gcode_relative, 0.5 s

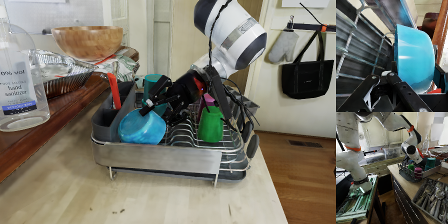R 645 195 142, 52 70 -50, 30 40 87, 49. Camera 422 630 405, 33 -83 -44, -92 -39 4

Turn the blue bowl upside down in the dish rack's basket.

G91 G1 X-0.7 Y-0.1 Z0.3 A0.0 B0.0 C0.0 S9.2
